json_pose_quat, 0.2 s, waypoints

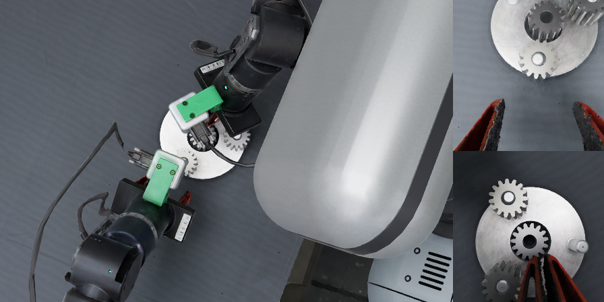R 289 -57 68, 28 34 -90, 77 -63 0, 0. L 305 63 66, -2 -52 -86, -100 4 0, 52. Camera 189 119 960, 6 -16 -99, -93 -36 0
{"right": {"position": [0.289, -0.057, 0.068], "rotation": [0.099, -0.881, -0.416, -0.204], "gripper": 0.000}, "left": {"position": [0.305, 0.063, 0.066], "rotation": [0.192, 0.667, -0.695, 0.187], "gripper": 0.052}}

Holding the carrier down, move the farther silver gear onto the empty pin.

{"right": {"position": [0.283, -0.078, 0.066], "rotation": [0.113, -0.878, -0.416, -0.206]}, "left": {"position": [0.305, 0.058, 0.064], "rotation": [0.188, 0.671, -0.693, 0.184], "gripper": 0.053}}
